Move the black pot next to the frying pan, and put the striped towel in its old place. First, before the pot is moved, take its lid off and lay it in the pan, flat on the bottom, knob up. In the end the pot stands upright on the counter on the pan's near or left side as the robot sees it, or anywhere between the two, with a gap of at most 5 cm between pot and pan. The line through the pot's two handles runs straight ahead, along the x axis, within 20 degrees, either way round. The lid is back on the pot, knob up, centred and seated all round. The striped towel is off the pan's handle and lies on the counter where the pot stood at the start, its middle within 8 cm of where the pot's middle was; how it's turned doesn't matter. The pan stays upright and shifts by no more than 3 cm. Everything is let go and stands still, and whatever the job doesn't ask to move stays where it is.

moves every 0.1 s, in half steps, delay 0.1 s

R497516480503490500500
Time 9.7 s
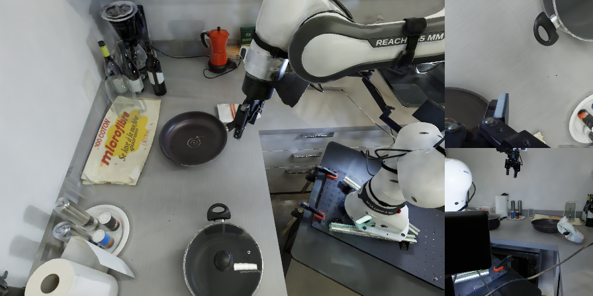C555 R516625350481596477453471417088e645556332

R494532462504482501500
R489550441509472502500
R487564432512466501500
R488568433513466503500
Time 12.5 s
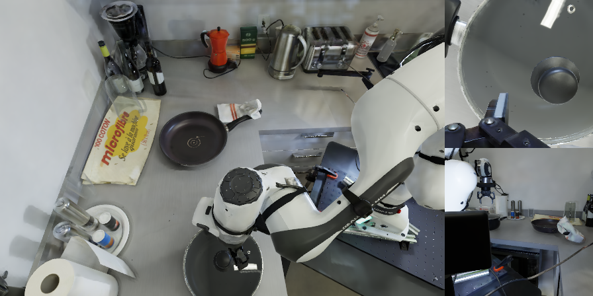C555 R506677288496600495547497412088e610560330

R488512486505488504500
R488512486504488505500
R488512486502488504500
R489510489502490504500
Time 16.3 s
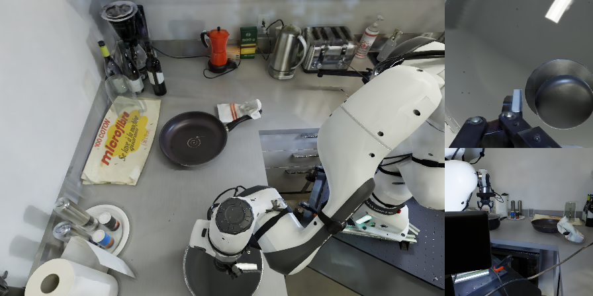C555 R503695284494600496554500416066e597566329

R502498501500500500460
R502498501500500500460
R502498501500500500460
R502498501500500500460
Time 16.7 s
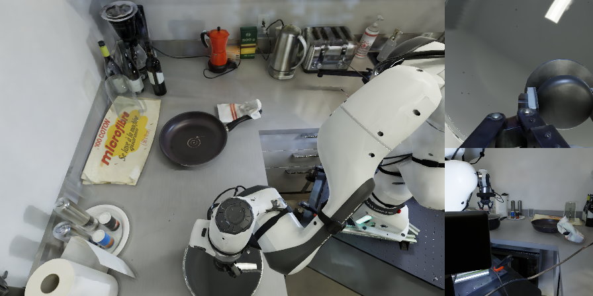C555 R503695284494600496553500415046e597566329

R502498501500500500460
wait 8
R502484501
R502468501
R499432514500502500490
R496396525500506500490
R491400551500510497490
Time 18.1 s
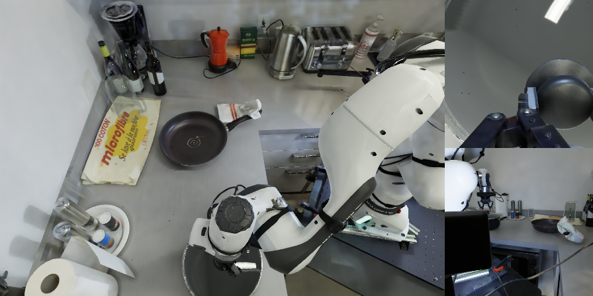C555 R502692285493600497553501415046e598566330

R486418570500514497490
R484444583498516496490
R488468569498512496490
R488482569495512496490
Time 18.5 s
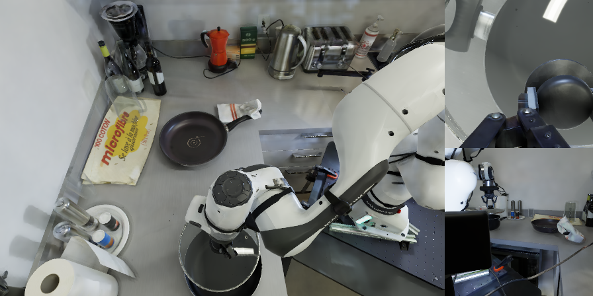C555 R500682296492600499545502411046e604562331

R488486569495512496490
R484486576495516496490
R487484563495512496490
R484484566495512496490
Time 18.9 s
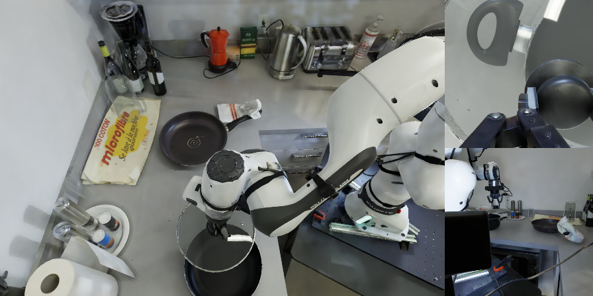C555 R497682308492600499537502407046e604562334

R483484568495514496490
R479484577495516496490
R481482561494512498490
R477482563494512498490
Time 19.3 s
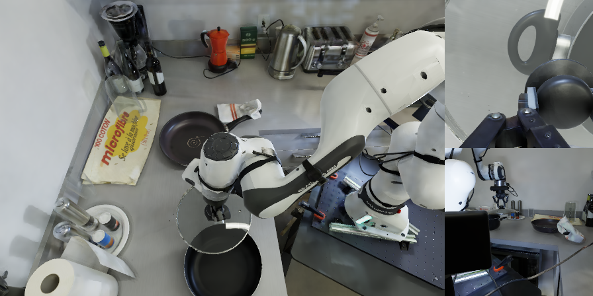C555 R495682320493600500528502404046e604562336

R473484565494514498490
R470484572494516498490
R472488559495512496490
R470490562495514496490
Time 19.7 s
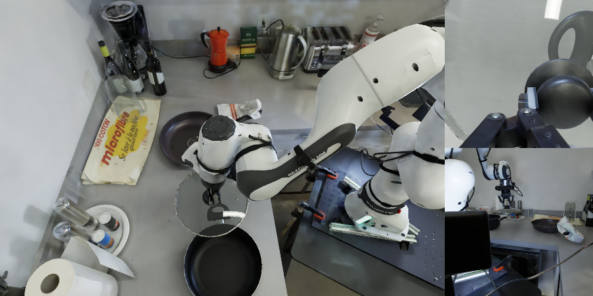C555 R493681332492600501520503402046e604562338

R466494564495514496490
R463496575494518495490
R467496560494514495490
R464496563492516497490
